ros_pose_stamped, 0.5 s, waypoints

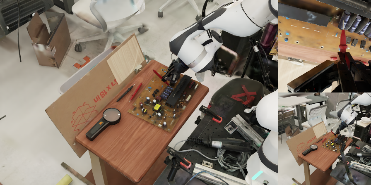R 572 -87 78, 44 30 -84, -55 83 0, 9. Camera -7 684 1165, 43 -45 -78, -72 -70 0
pose: {position: {x: 0.5717, y: -0.0872, z: 0.0776}, orientation: {x: -0.277, y: 0.920, z: 0.081, w: 0.266}}
gripper: {position: 0.0088}

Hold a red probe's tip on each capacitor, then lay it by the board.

pose: {position: {x: 0.5625, y: -0.0532, z: 0.1207}, orientation: {x: -0.265, y: 0.936, z: 0.067, w: 0.223}}
gripper: {position: 0.0000}
